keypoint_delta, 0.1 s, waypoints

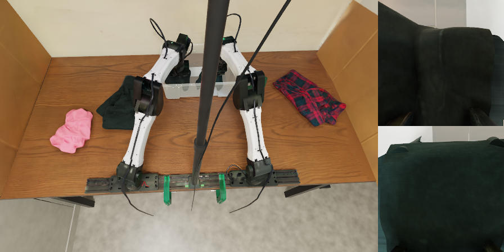R 131 806 726, -7 97 24, 100 6 4, 46. L -43 803 719, 0 94 34, 100 -2 5, 37. Camera 893, 1 89 46, 100 -1 0

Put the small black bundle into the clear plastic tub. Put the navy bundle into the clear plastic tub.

R501498500478498500518501501 L502499497526497504478499503
